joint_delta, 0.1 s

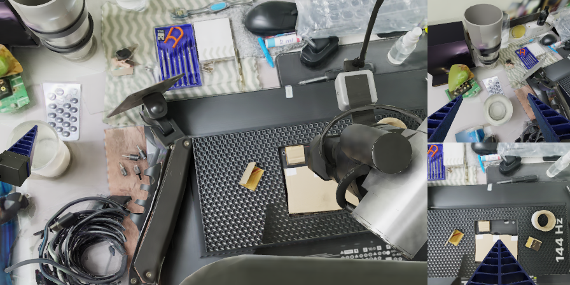R joints -27 -34 29 -136 -29 109 -43, 329 -146 158, 41 7 -91, 16 -99 -1, 0. L joints 25 37 26 -141 57 60 95, 334 318 223, 76 -23 -61, -26 -96 3, 103. Camera 144 25 896, 24 1 -97, 3 -100 0

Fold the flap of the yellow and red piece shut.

R478487531512473499531500
